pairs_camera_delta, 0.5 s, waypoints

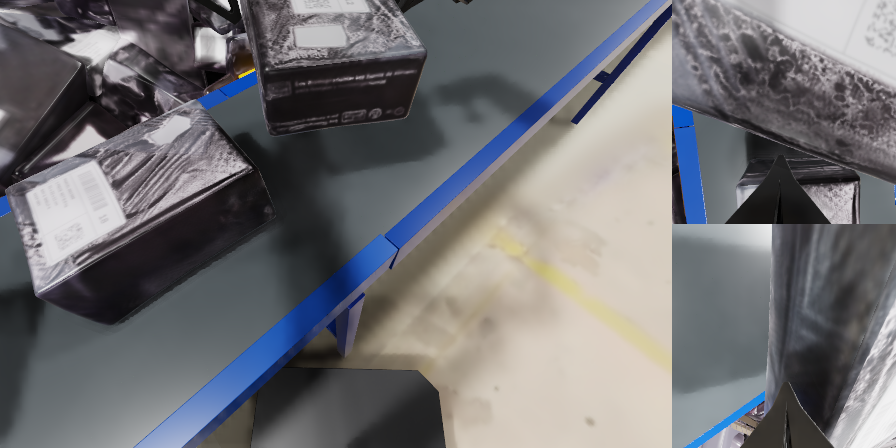R 88 -320 448, -47 45 76, -84 5 -54, 0. L -142 -290 411, 36 29 88, 58 67 -46, 0. Base. Camera 469, -1 -50 -87

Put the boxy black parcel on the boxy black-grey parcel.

R: position x=-13 y=+2 z=-9 rotation rx=+0.1 ry=-1.7 rz=-1.1 | L: position x=+12 y=-1 z=-5 rotation rx=+0.2 ry=+1.6 rz=+0.1 | base forward=-3 left=+6 turn_left=+0.0
